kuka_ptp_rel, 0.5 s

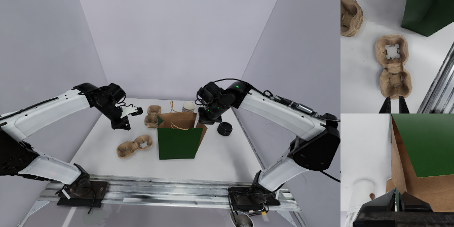R joints 48 91 94 -72 10 44, 255 -152 252, 36 16 -92, -8 99 14, 4. L joints -31 79 76 -69 12 30, 230 221 219, 14 -34 -93, -90 -44 2, 10. Camera -177 12 696, 74 0 -67, 3 -100 3

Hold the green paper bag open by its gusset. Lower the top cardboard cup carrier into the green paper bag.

R: GRIP(2.7)
L: PTP_REL {A1 -1.90, A2 5.60, A3 -6.43, A4 6.45, A5 -4.17, A6 -3.78}
L: GRIP(9.1)
